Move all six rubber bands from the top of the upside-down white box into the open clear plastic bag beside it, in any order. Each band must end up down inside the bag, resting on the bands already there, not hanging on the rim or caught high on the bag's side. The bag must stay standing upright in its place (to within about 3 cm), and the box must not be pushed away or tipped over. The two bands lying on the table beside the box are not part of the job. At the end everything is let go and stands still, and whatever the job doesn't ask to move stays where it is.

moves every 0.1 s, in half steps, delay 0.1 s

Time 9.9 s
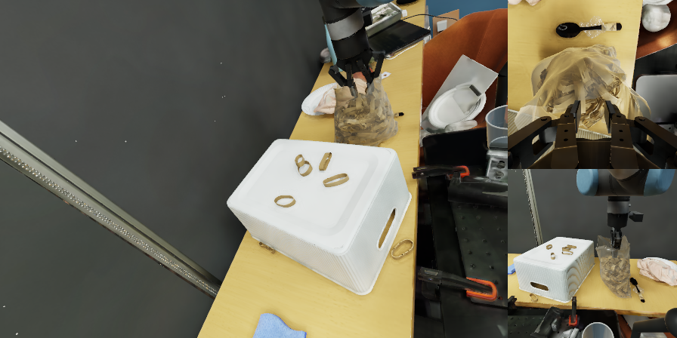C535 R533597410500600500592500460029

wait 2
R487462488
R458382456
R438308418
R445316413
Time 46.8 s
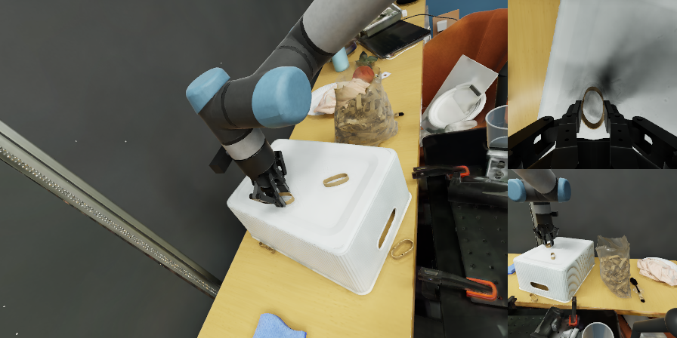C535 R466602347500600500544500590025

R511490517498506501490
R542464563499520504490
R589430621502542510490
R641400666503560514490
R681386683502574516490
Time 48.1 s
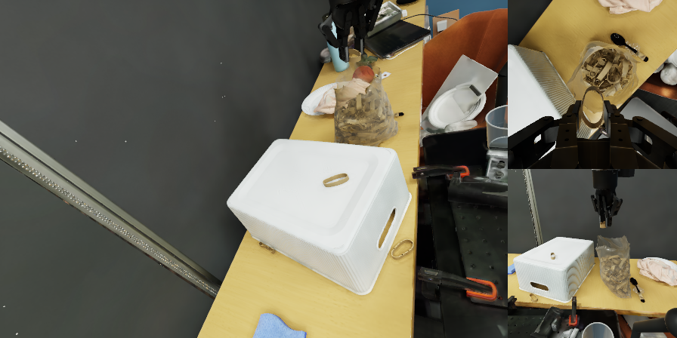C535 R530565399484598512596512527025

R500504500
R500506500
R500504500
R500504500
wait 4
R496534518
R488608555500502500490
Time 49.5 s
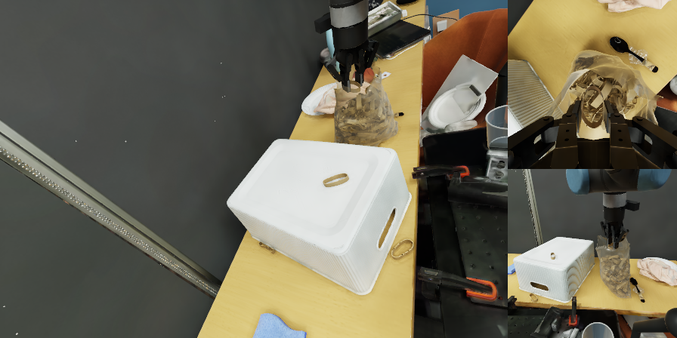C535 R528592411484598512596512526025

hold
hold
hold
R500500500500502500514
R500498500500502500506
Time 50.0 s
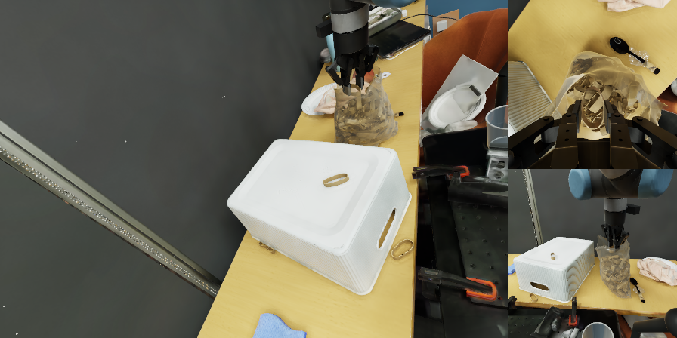C535 R528592411484598512596512525025

R500498500500500500506
hold
hold
hold
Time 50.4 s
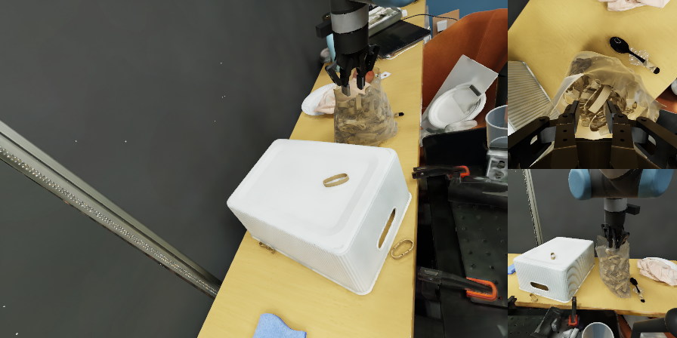C535 R528593411484598512596512525031

hold
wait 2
R503464486
R513388453
R522322415
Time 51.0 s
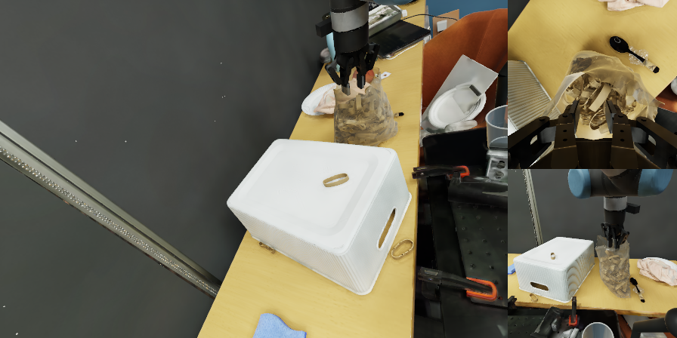C535 R529586409485598511596512525031

R522332415
R513408448
R503472484
hold
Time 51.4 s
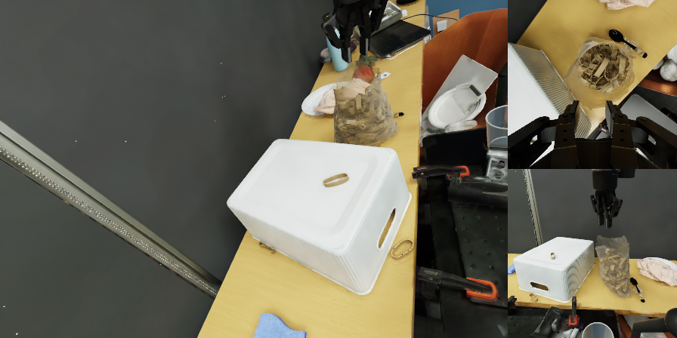C535 R532565398484598512596512525031

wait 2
R494504494501496497500
R475518479501482496500
R451538458502462493500
R427560435500442489500
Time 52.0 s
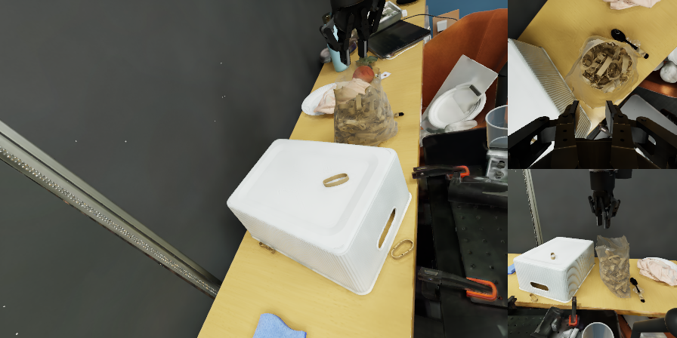C535 R528568395485598511593510534031

R412576415499426485500
R406588398498416484500
R405594384498410484500
R412596375498408484500
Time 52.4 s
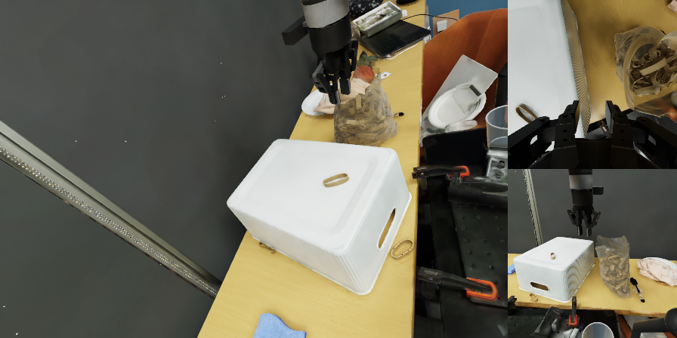C535 R511581378490599505566503575031

R422592373498410484500
R435586379497416486500
R450574392498428488500
R465558415497444491500
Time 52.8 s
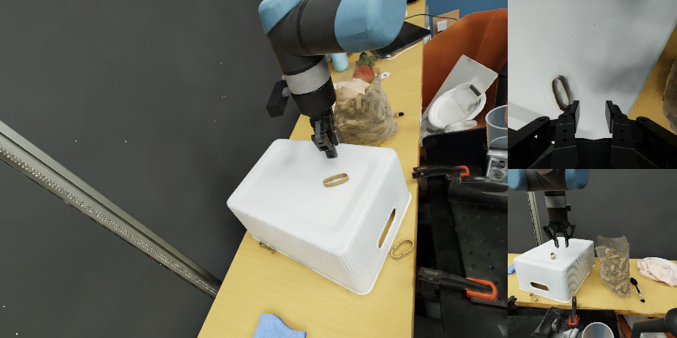C535 R499596356497600501519500598031

R481538443498466494500
R492522473499484496500
R499512492
R500506500
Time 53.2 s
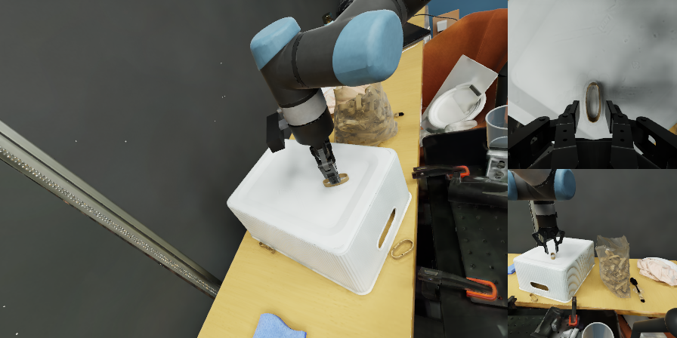C535 R496600349500600500504500600031

R502506499
R501506497
R500504500
hold
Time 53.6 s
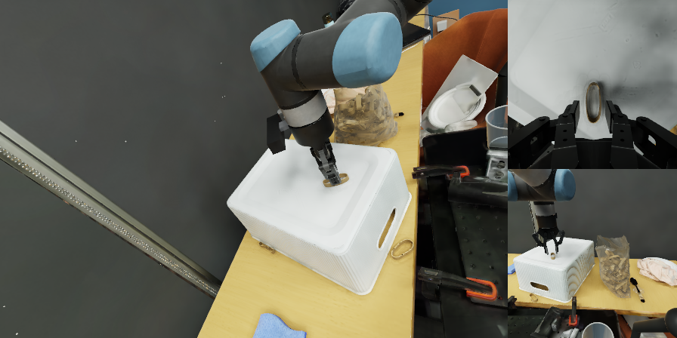C535 R496600349500600500504500600031

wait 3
R501504502
R502506506500498500500
R501510504
R501512504
R501514502
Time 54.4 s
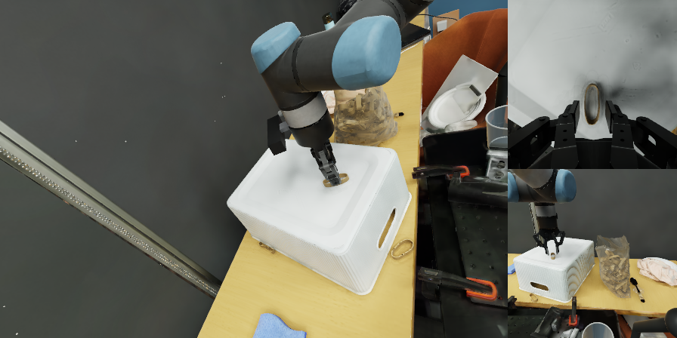C535 R496602350500600500503500600031

R501514502
R500512500
R502510499
R502508499
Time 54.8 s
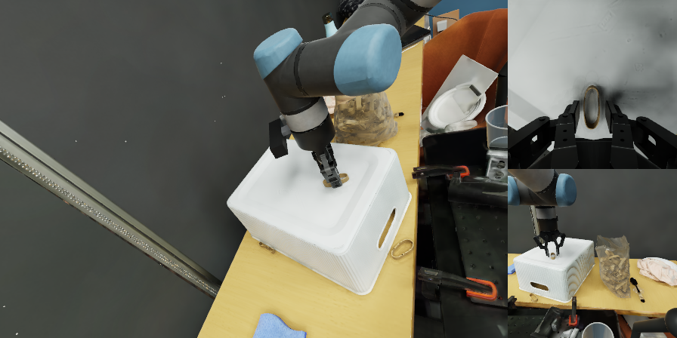C535 R496604350500600500503500600031

R503508501
R501504502
hold
R500500500500500500494
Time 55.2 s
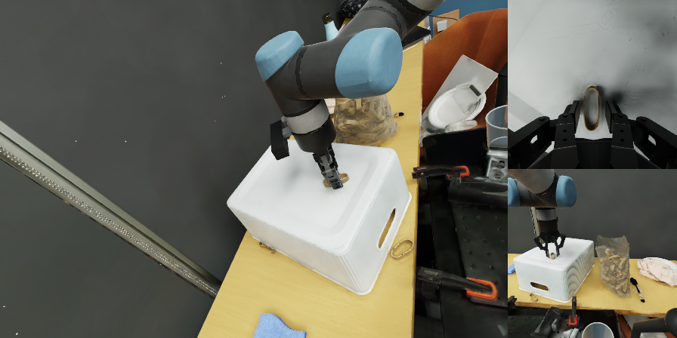C535 R496604350500600500503500600031

R500500500500500500494
R500500500500500500483
R500500500500500500488
R500498500500500500489
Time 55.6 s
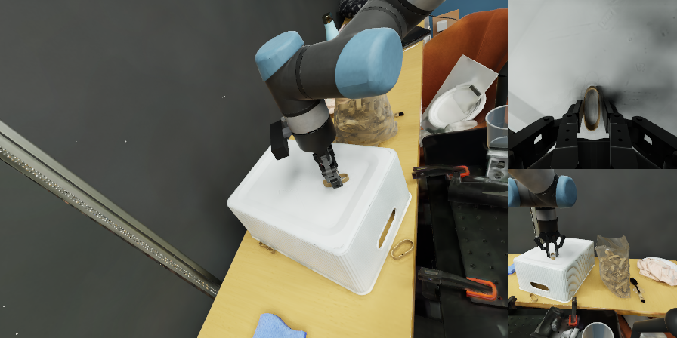C535 R496604350500600500503500600018

hold
R500488500500500500495
R500478500500500500495
R500480500
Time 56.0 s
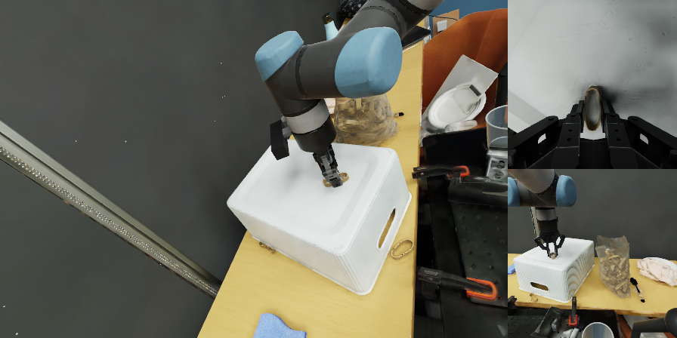C535 R496603350501600500503500600018

R501488502
R499494503
R499494503
R498494501
R500494500
R500496500
hold
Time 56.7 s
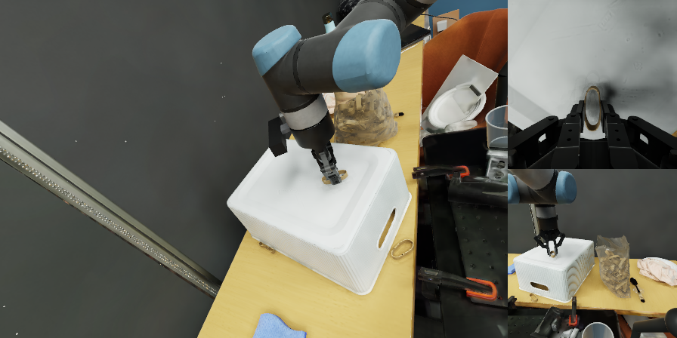C535 R496602350501600500503500600018

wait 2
R504488516
R517464558497498499490
R539428613493498498490
R568394658489496500490
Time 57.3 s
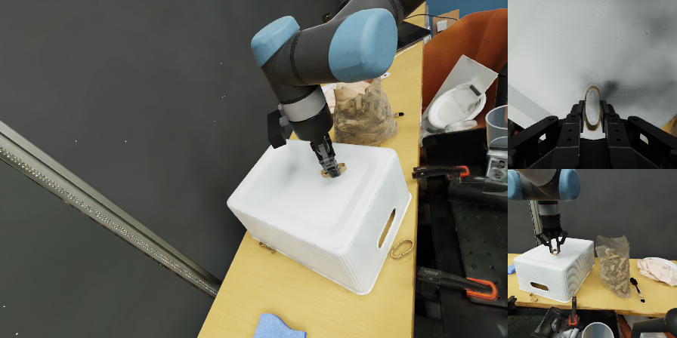C535 R499596359501600498502502600018

R596372678487496500490
R618362672487496500490
R624366649488498502490
R612388610491498503490
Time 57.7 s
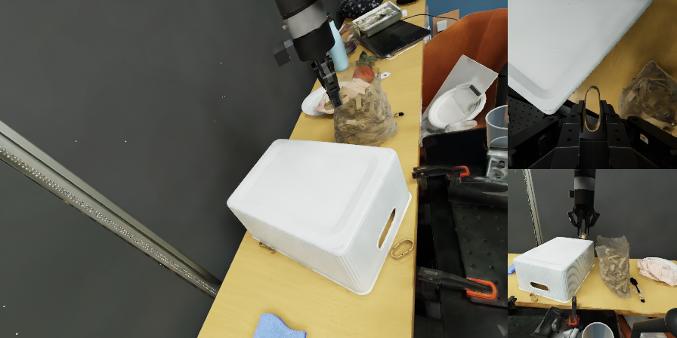C535 R518573389502600490500510600018

R578426568494498502490
R538466529
R509492507
hold
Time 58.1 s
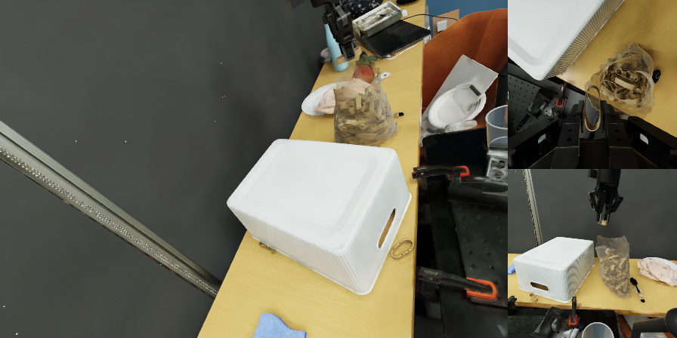C535 R528563397501599488499512599018

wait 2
R502540512
R511624530
R522700537
R525690527
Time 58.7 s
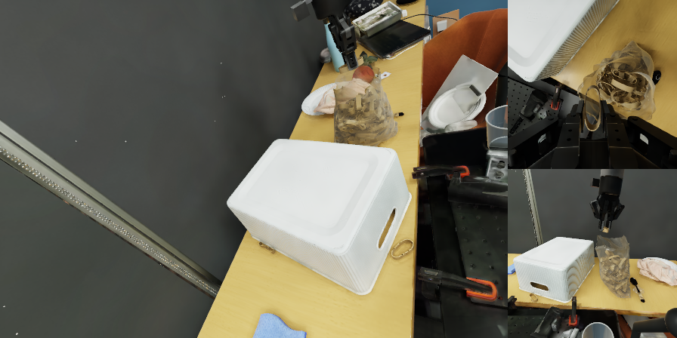C535 R529581401500599488499512599018

R516606509
R507534502
R502508499
R502506499
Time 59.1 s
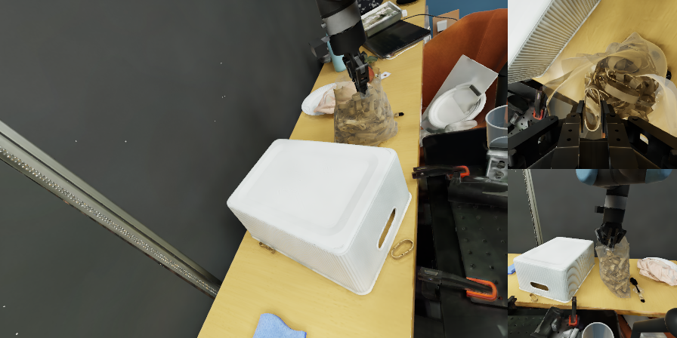C535 R531593403500599489499511599018

R502506499
R502504499
R502504499
hold
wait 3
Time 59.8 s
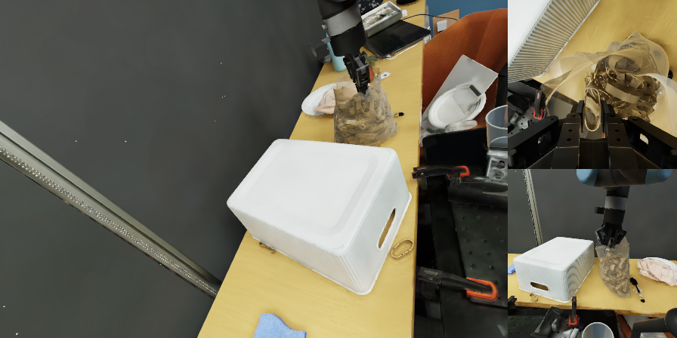C535 R532594403501599488499512599018

R500500500500500500514
R500498500500500500505
R500498500500500500505
hold
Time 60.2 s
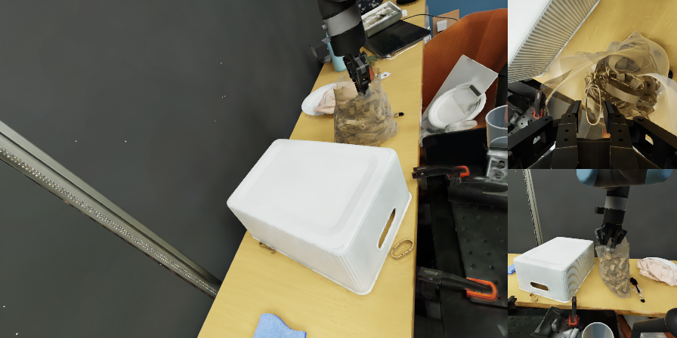C535 R532594402501599488499512599025

hold
hold
hold
R499480503
R496432508
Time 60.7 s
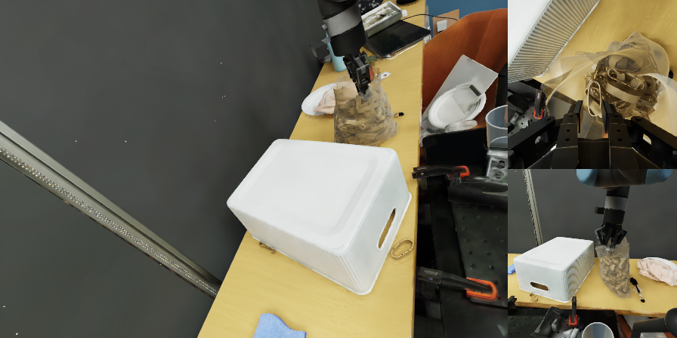C535 R532593403501599488499512599023

R495372510
R498332505
R502332495
R503376490
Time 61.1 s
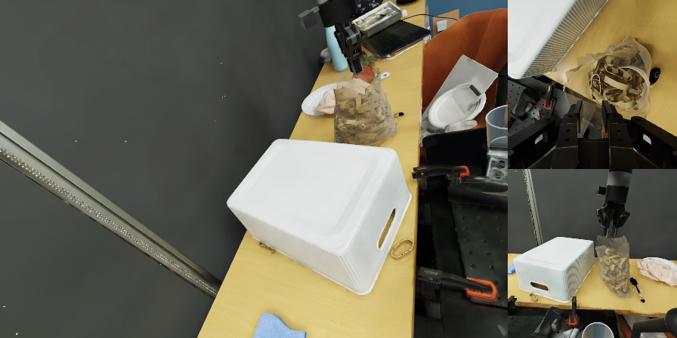C535 R531569403501599487499513599023

R502436493
R499478498
R499492498
R499492498
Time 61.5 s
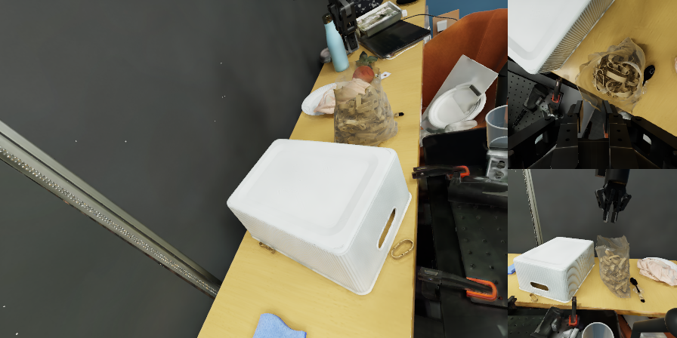C535 R532562403501599488499512599023

R499494498
R499494498
R500496500
hold
hold
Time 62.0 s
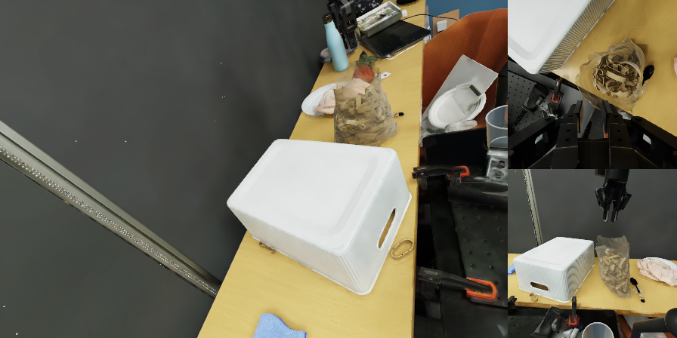C535 R532561403501599488499512599023

hold
R500488500501500502540
R500476500501500502540
R500466500500500500540
R500472500500500500540
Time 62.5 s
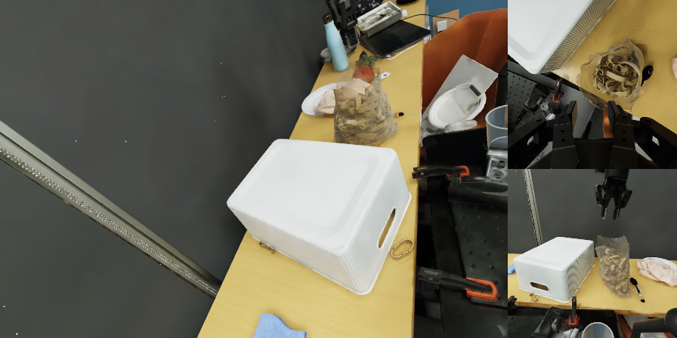C535 R532558403500599488499512599050

R500486500500500500535
R497498499500500500522
R498502501498500501509
hold
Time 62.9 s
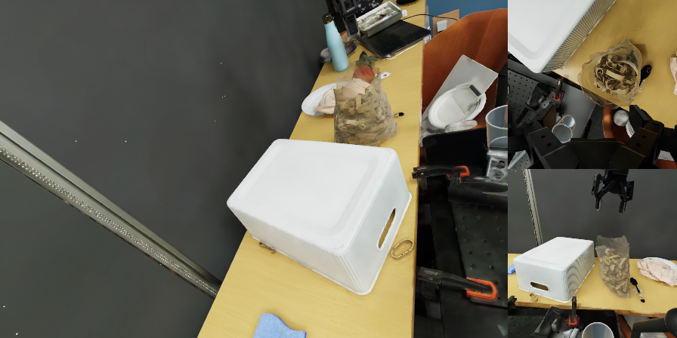C535 R532555403500599488499512599085

hold
R500504500
hold
hold
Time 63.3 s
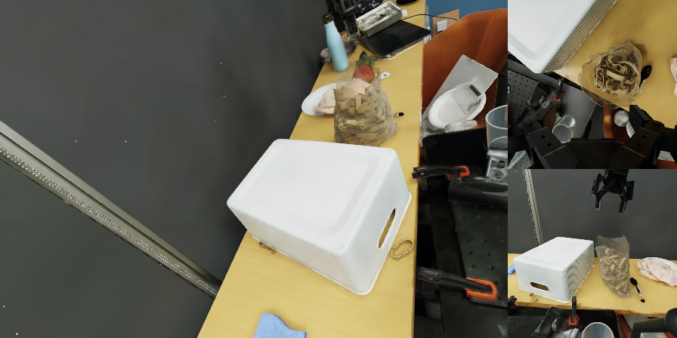C535 R532555403500599488499512599085

hold
hold
hold
hold
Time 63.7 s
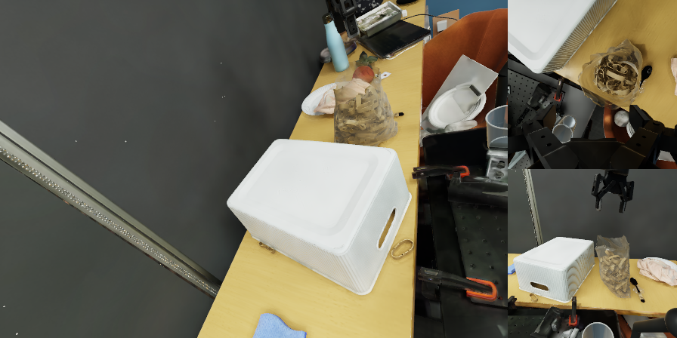C535 R532556403500599488499512599085

hold
hold
hold
hold
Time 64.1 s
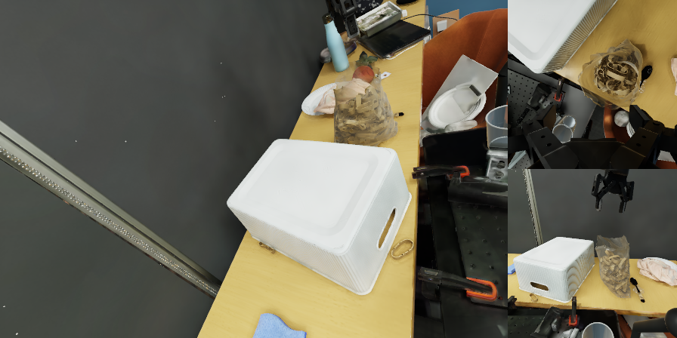C535 R532556403500599488499512599085

hold
hold
